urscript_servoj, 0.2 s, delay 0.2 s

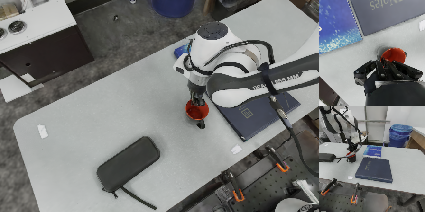R joints -50 37 52 -127 -43 139 -39, 514 36 72, -9 2 -100, -94 34 9, 6. Camera 314 316 768, 33 -20 -92, -52 -85 0
servoj([-0.8808, 0.6492, 0.9070, -2.2127, -0.7455, 2.4195, -0.6756])
rq_move(237)

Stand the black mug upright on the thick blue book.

servoj([-0.9288, 0.6143, 0.9627, -2.2228, -0.6995, 2.3925, -0.7070])
rq_move(255)
